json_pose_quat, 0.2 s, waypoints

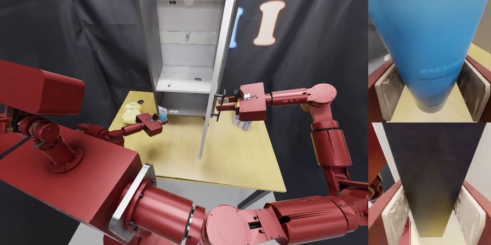R 403 -305 533, -7 93 -37, 100 8 0, 30. L 483 -11 252, 83 -43 -36, -46 -89 0, 38. Base. Head 0 46. Camera -19 -312 903, 61 21 -76, 34 -94 1
{"right": {"position": [0.403, -0.305, 0.533], "rotation": [0.410, -0.563, -0.608, -0.382], "gripper": 0.030}, "left": {"position": [0.483, -0.011, 0.252], "rotation": [0.134, 0.801, -0.194, 0.550], "gripper": 0.038}, "base": [0.000, 0.000, 0.000], "head": [0.000, 0.802]}

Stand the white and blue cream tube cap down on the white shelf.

{"right": {"gripper": 0.000}, "left": {"position": [0.508, -0.004, 0.300], "rotation": [0.123, 0.804, -0.172, 0.555], "gripper": 0.027}}
